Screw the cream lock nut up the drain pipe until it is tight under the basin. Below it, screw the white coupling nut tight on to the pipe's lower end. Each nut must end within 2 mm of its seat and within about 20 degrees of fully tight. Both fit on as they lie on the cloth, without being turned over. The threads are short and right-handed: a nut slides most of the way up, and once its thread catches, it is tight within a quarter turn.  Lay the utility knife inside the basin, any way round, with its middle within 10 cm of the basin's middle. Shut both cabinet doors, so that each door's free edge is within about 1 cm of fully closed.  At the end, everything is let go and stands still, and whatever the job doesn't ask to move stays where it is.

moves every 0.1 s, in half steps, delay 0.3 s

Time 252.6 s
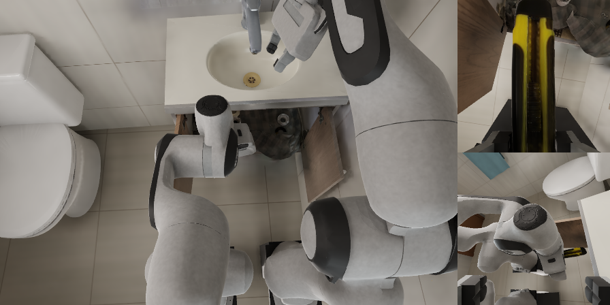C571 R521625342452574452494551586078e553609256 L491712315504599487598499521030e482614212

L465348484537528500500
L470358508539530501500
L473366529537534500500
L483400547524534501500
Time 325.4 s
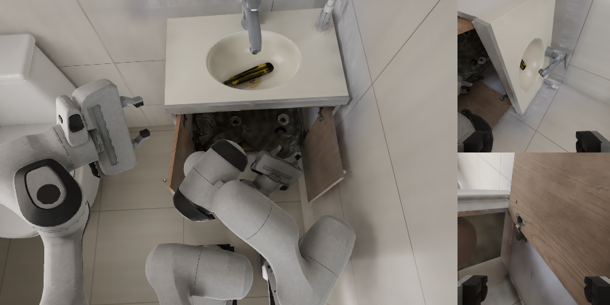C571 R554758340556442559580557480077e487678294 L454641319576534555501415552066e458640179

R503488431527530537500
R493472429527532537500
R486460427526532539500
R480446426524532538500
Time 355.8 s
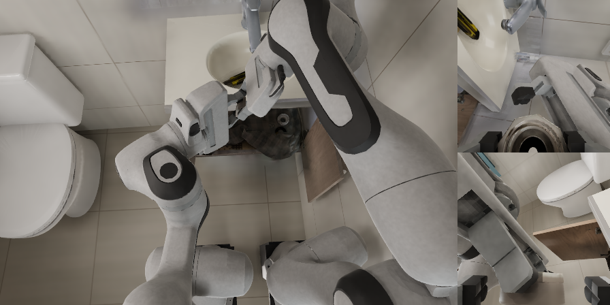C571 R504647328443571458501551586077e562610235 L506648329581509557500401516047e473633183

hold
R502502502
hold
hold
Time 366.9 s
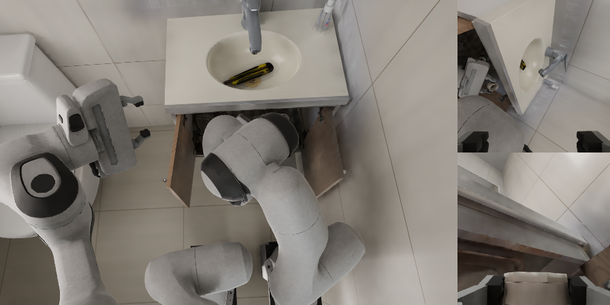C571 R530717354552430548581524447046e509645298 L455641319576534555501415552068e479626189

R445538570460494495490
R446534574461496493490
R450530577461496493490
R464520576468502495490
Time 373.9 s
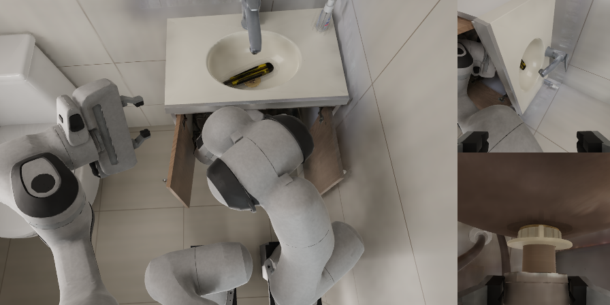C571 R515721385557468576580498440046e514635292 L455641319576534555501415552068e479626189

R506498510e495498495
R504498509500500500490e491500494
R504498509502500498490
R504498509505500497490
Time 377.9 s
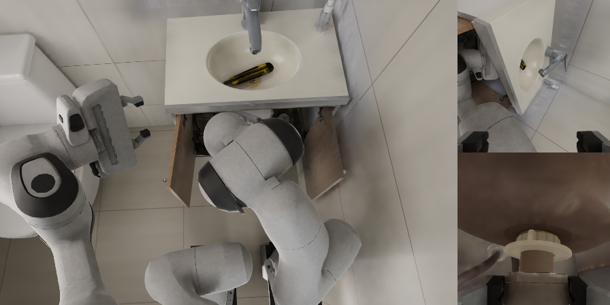C571 R516720386532451581592494461046e509638292 L455641319576534555501415552068e479626189

R498530500493464503490
R498532500491460502490
R498532500491454502490
R498534500489454502490
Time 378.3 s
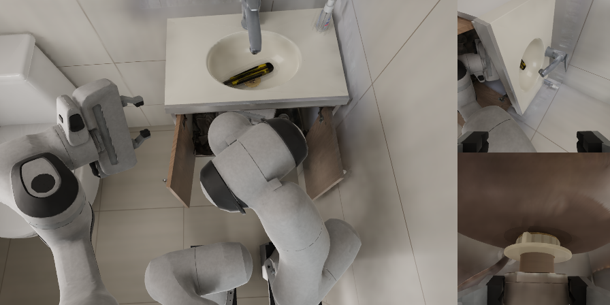C571 R516719386520451585597495474046e510636291 L455641319576534555501415552068e479626189

R498536500489454502490e483514502
R498536500490454500490e471522500
R498536500490454500490
R498536498490454498490
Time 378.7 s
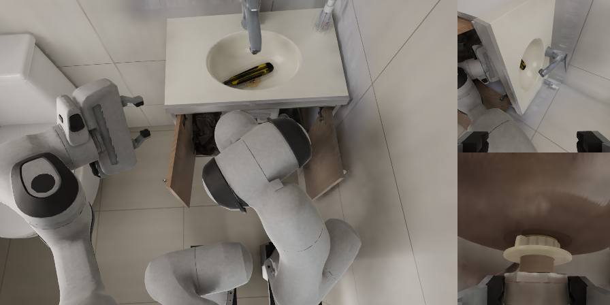C571 R516719386502450587600496495046e511636291 L455641319576534555501415552068e479626189

R500536498492466498490e462534504
R500536498492480498490e463532502
R500536498492490498490
R500536498492494498490
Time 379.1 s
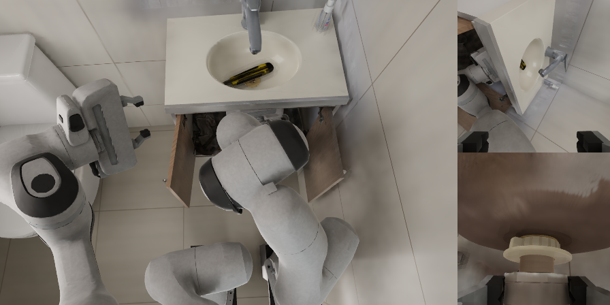C571 R516719386483451586599495516046e510636291 L455641319576534555501415552068e479626189

R500536498492496498490
R500536498492496498490
R500536498492496498490
R500536498492498498490
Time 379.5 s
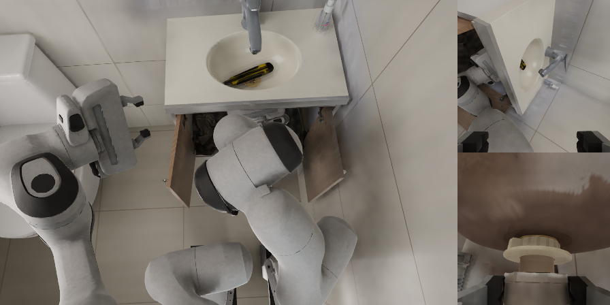C571 R516719386479451585597495522046e507638290 L455641319576534555501415552068e479626189

R500516500491494502520
R500498500491492504520
R500498500491492504519e482496480
R506498499490496506500e484498480
R509504496492498506500
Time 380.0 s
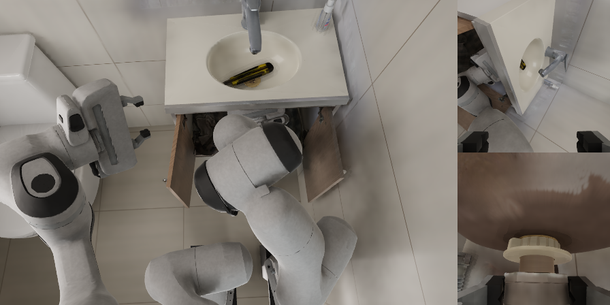C571 R515719386477452585597495524062e507638289 L455641319576534555501415552068e479626189

R512510494492500506500
R516512493493502505500
R518514494493502505500
R516512493495502505500
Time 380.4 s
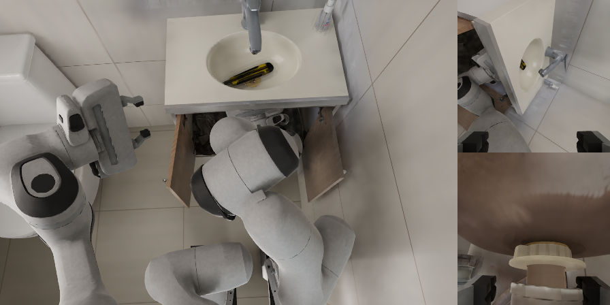C571 R514717387475452584596495527063e506637288 L455641319576534555501415552068e479626189

R512508492
R508506494
R503502497
hold
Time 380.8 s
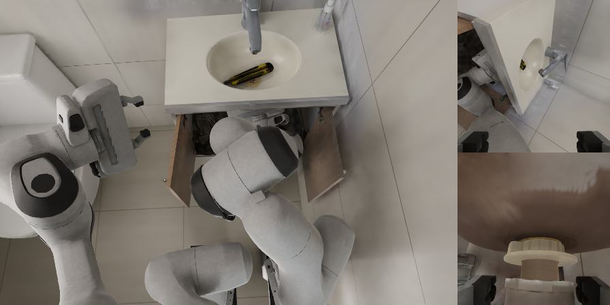C571 R515718387476454585596498526063e505637288 L455641319576534555501415552068e479626189

hold
R500498502500514500500
R500498502500530500500
R496498501500542498500e485494476
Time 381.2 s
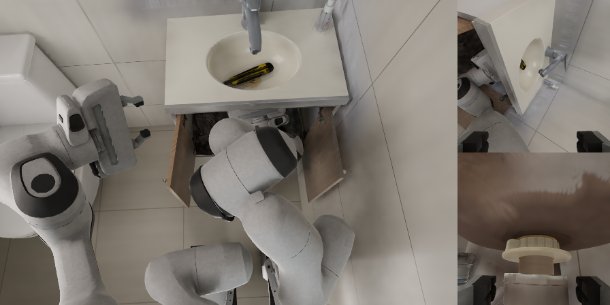C571 R516719386476454586597499526063e505638287 L455641319576534555501415552068e479626189

R487498501500548498500e489490475
R483496502498552498500
R487496505498552498500
R492494508497554497500
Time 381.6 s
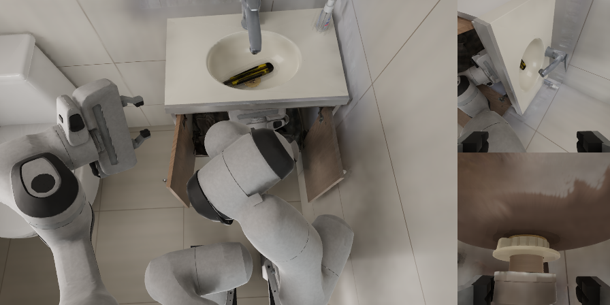C571 R518719385489454588599500512063e503638286 L455641319576534555501415552068e479626189

R495492511497554497500
R495492511497556497500
R493492511497556497500
R495494513497556497500
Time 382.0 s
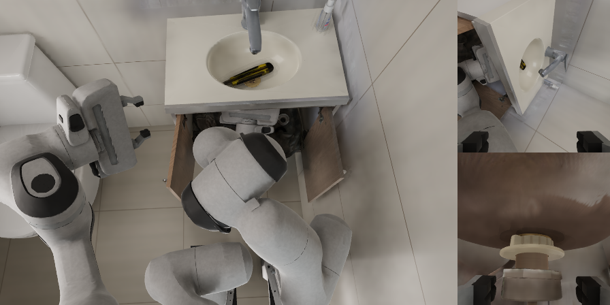C571 R517719384515454587599500483063e500638283 L455641319576534555501415552068e479626189

R495496515497556497500
R498500518495556497500
R500504520495556497500
R501504521495540497500
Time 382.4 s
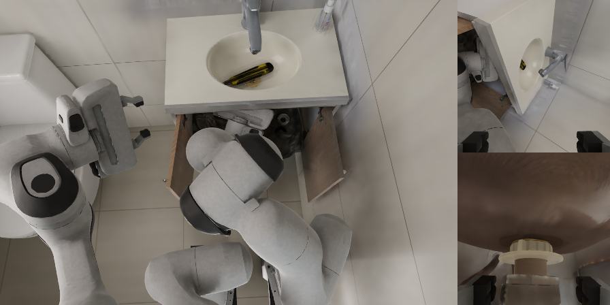C571 R517718384535454581592501461063e499638282 L455641319576534555501415552068e479626189

R501504521497526495500
R504502519497514495500
R505502515497510495500
R503500513497508495500
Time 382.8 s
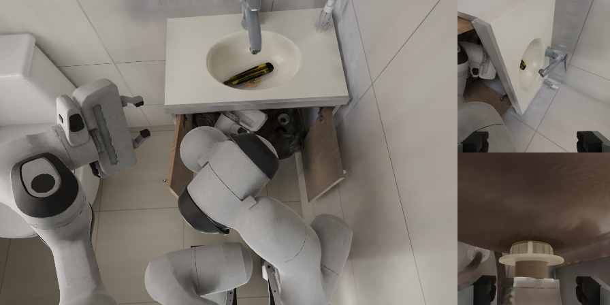C571 R516718384553455572581501441063e498640283 L455641319576534555501415552068e479626189

R501498513499508496500
R500496510499506496500
R501494506
R500496502
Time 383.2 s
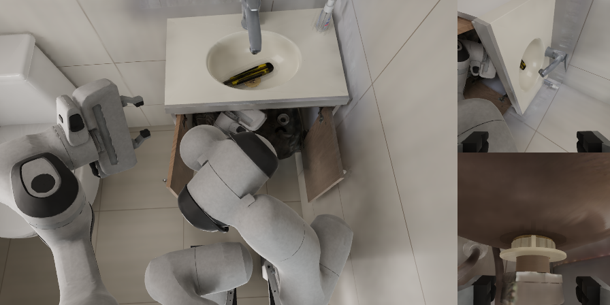C571 R517719385555456571579499439063e498641284 L455641319576534555501415552068e479626189

hold
hold
hold
R498500500500498500460
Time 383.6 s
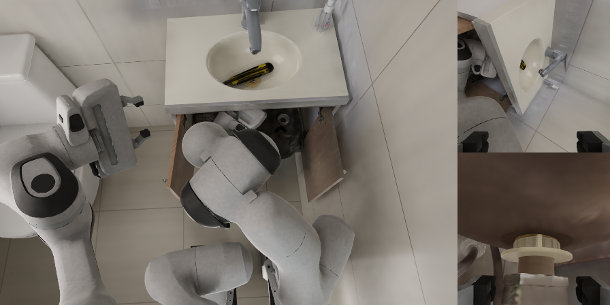C571 R517719386556455569577498436063e499642286 L455641319576534555501415552068e479626189

R500500500500498500460
R500498500500498500460
R500498500500498500460
R500498500500498500460
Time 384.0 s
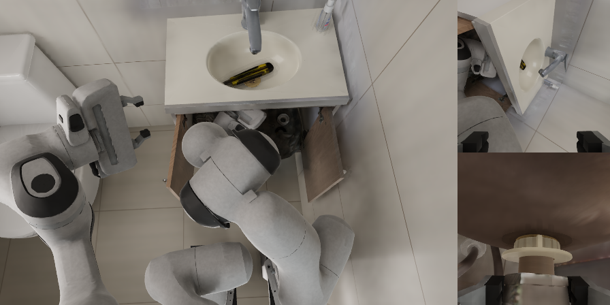C571 R517719386556455569577498436047e499642286 L455641319576534555501415552068e479626189

R500498500500498500460
hold
hold
hold
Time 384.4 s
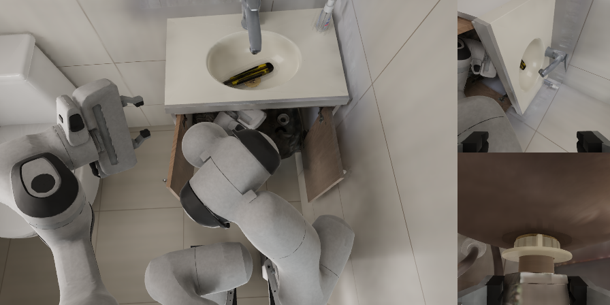C571 R517719386556455569577498436046e499642286 L455641319576534555501415552068e479626189

hold
R500500500500486500490
R500500500502474500490
R500500500500466502490
R500500500500460502490
R500500500497460503490
R500500500497458503490
R500500500495458503490
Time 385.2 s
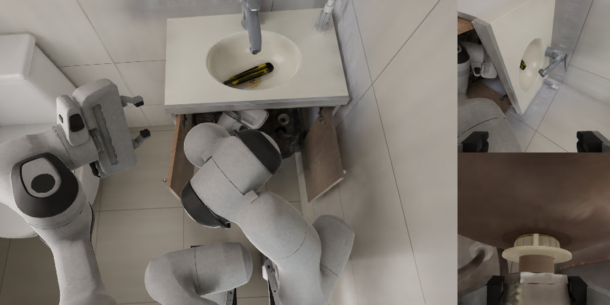C571 R517719386547453574584498445046e500641285 L455641319576534555501415552068e479626189

R500500500495458503490
R500500498495458503490
R500500500500500500490
R500500500500500500490
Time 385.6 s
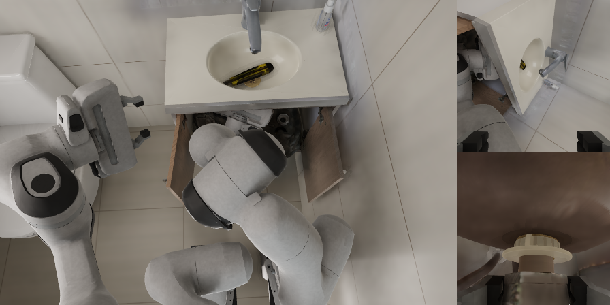C571 R516719386529453583594498466046e501639285 L455641319576534555501415552068e479626189

hold
hold
hold
R500500500500496500490
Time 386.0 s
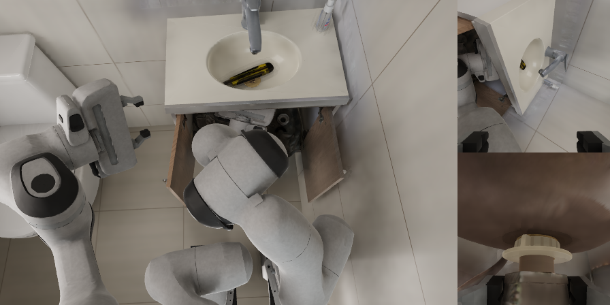C571 R516719386524453585596498472046e502638284 L455641319576534555501415552068e479626189

R500502500500488500490
R500502500500482500490
R500502500500476500490
R500502500500472500490
R500500500500500500490
R500500500500500500490
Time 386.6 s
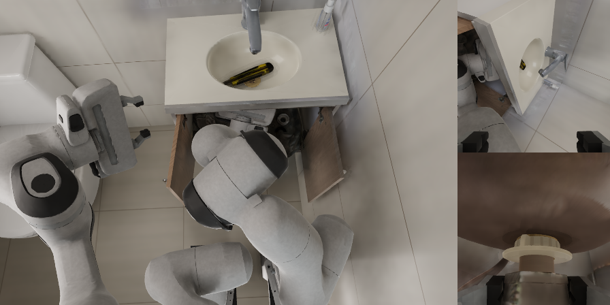C571 R516719386521452585597498475046e501638284 L455641319576534555501415552068e479626189

hold
hold
R500500500500498500490
R500500500500494500490
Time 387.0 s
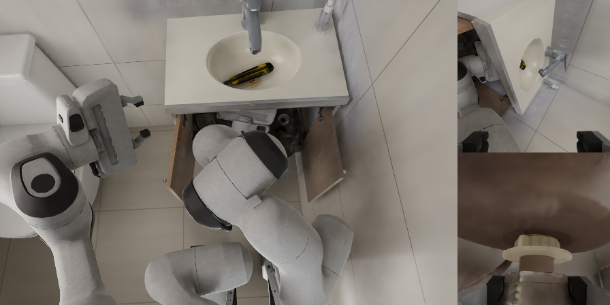C571 R516719386517452586598498480046e501638284 L455641319576534555501415552068e479626189

R500500500500490500490
R500500500500486500490
R500500500500482500490
R500500500500480500490
R500500500500480500490
R500500500500478500490
R500500500500482500490
R500500500500486500490
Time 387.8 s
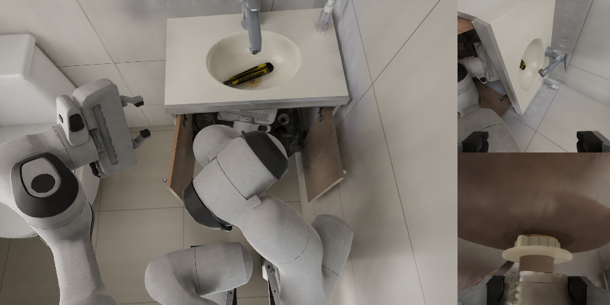C571 R516719386513453587599498484046e501638284 L455641319576534555501415552068e479626189

R500500500500490500490
R500500500500490500490
R500500500500492500490
R500500500500494500490
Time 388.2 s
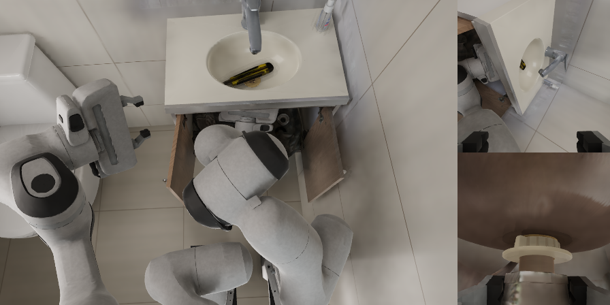C571 R516719386509453588599498489046e502638284 L455641319576534555501415552068e479626189

hold
hold
hold
hold
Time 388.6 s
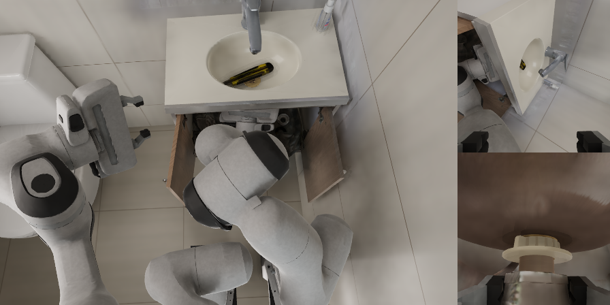C571 R516719386506453588600498492046e502638284 L455641319576534555501415552068e479626189

hold
hold
R500500500500500498523
R500500500500500500523
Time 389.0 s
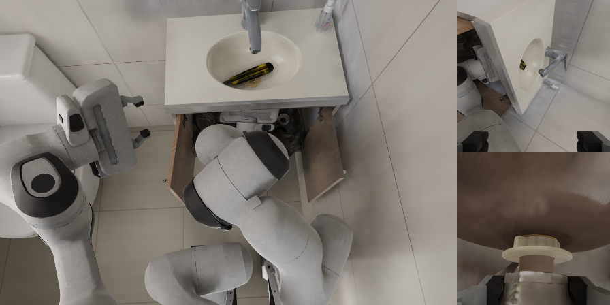C571 R516719386506453588600498492046e502638284 L455641319576534555501415552068e479626189

R500500500500500500523
R502500498502502500505
hold
hold
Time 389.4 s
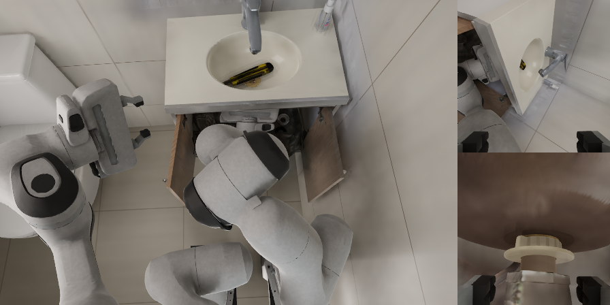C571 R516719386505453588600497493067e502638284 L455641319576534555501415552068e479626189

hold
hold
hold
hold
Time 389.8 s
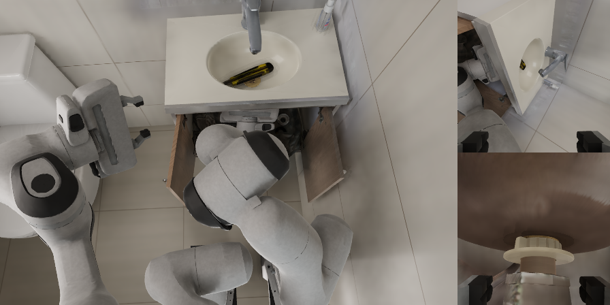C571 R516719386504452588600497493069e502638284 L455641319576534555501415552068e479626189

hold
hold
hold
hold
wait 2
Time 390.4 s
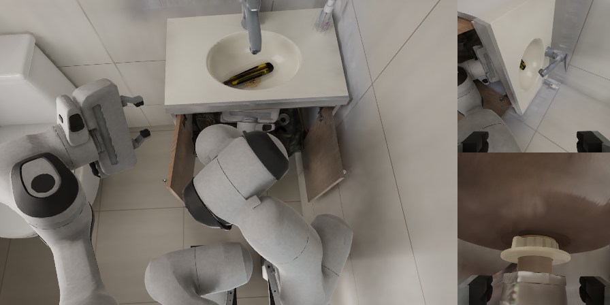C571 R516719386505452588600497492069e501638284 L455641319576534555501415552068e479626189

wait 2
R500512482500500500509
R499524461500500500509
R498538436500500500506
R498548420
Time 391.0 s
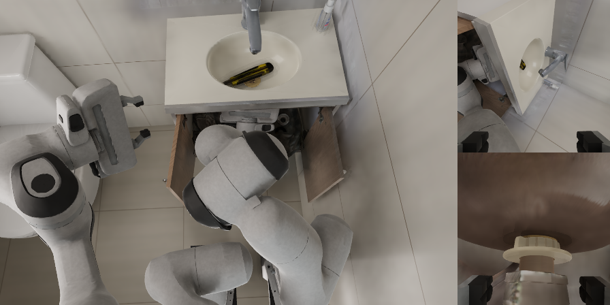C571 R516719386506452588600498492072e501639284 L455641319576534555501415552068e479626189

R500552410500498500500
R501538431
R511546441504498509500
R520554449509500516500
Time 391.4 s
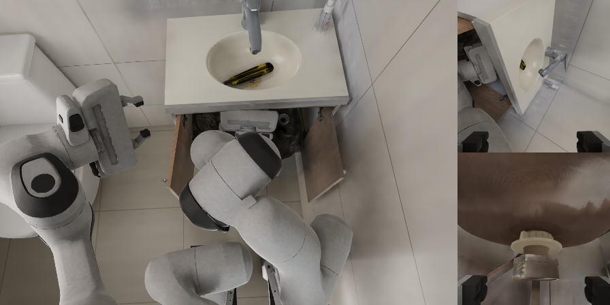C571 R515725376507452587600499491077e498641284 L455641319576534555501415552068e479626189

R526568448513502523500
R520558466511500517500
R523566472512502519500
R527570473513502523500
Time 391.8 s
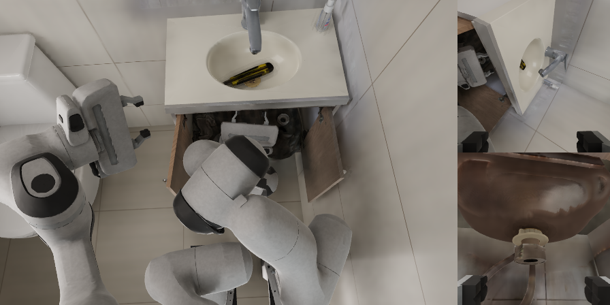C571 R517731368510450586600504491077e494646284 L455641319576534555501415552068e479626189

R529578470516504528500
R521562478514502522500
R521566478514502522500
R524568475517502526500
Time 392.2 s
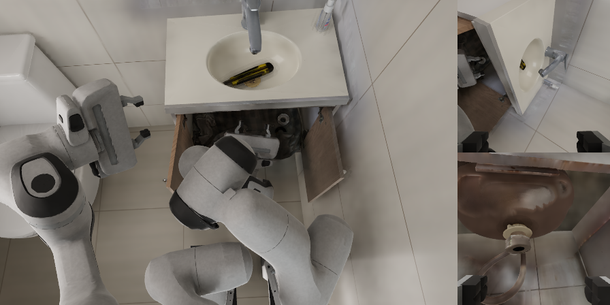C571 R520741360517445582598517491077e489658287 L455641319576534555501415552068e479626189

R527576469518504531500
R521560480514504522500
R512538494510502512500e508542526 Le502500498
R514542491511502517500
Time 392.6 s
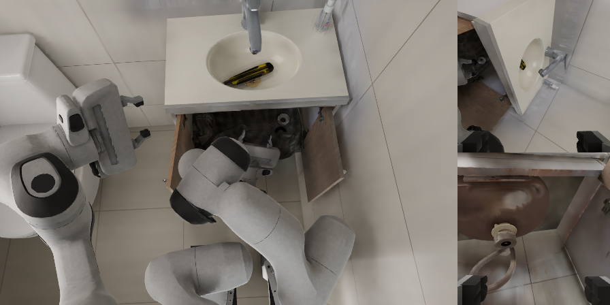C571 R523750355523443579596528492077e487667291 L455641319576534555501415552068e479626189

R511528496509504514500e521528533 Le502502498
R516544485512504521500
R522558476515506526500
R518546484514504522500e525546536 Le500502498
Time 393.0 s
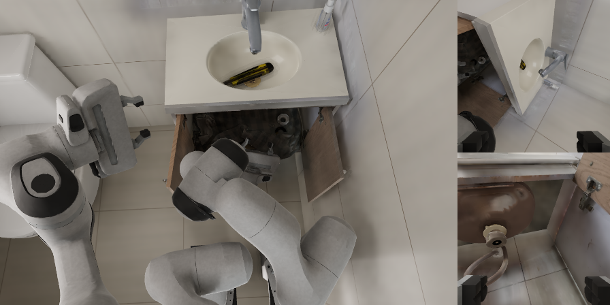C571 R526758350528441575593536494077e487677294 L455641319576534555501415552068e479626189

R519556478515504524500
R522564474517504526500
R525572471518506531500
R526578465519506533500
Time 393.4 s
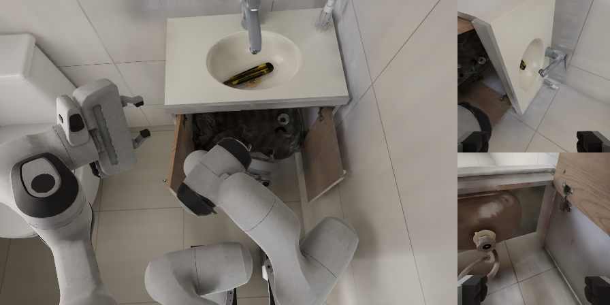C571 R529765346535440572589546495077e489684298 L455641319576534555501415552068e479626189

R527580463523506536500
R523572468521506533500
R524570466522508538500
R525570463523512542500
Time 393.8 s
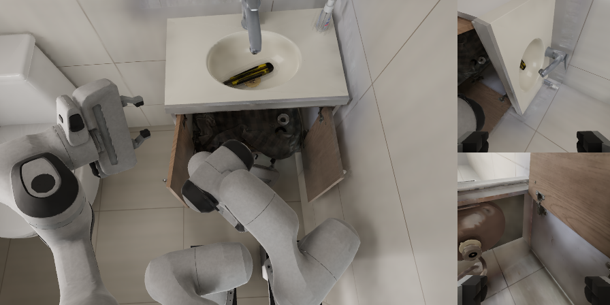C571 R533776339546441566580560497077e491693300 L455641319576534555501415552068e479626189

R518550475517510535500
R517544477516512538500
R520540476517514545500
R521532470515518553494
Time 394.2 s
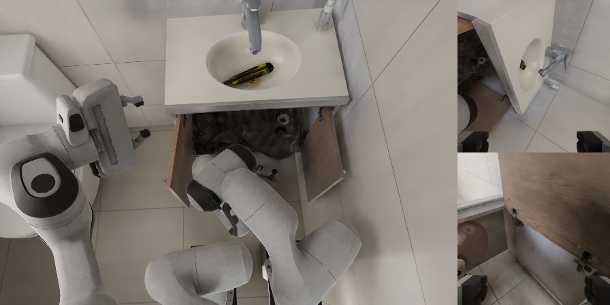C571 R536784332556443560571571501077e493700301 L455641319576534555501415552068e479626189

R519522469514520556494
R516502473512520558493
R513482478511522560500
R510456484507522561491
